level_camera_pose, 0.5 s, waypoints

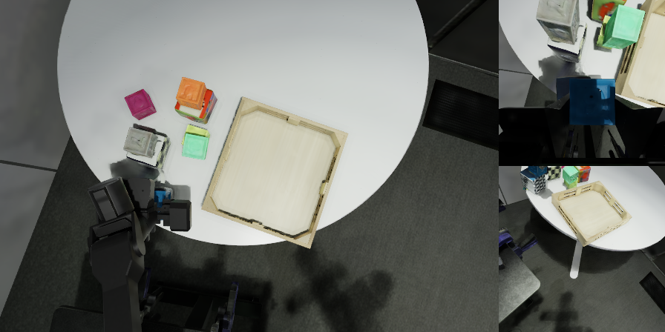R -210 804 2, 1 94 34, 100 -1 -3, 44. Camera 942, 0 99 11, 100 0 0
R448701250501594534600499497044

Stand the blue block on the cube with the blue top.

R440701251498594533600500505033
